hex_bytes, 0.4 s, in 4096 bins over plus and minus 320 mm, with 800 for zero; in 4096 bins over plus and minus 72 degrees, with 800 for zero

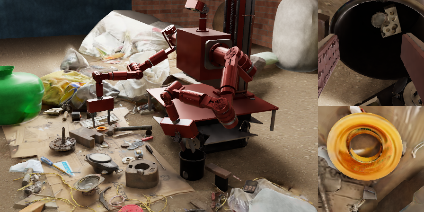R -365 858 2017, 0 100 -3, 85 2 53, 94. L 136 742 1448, 36 91 20, -78 17 60, 48. Camera 898, 0 34 94, 100 0 0

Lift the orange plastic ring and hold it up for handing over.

7EC7F186A7E283083E0008008008008008008007D7
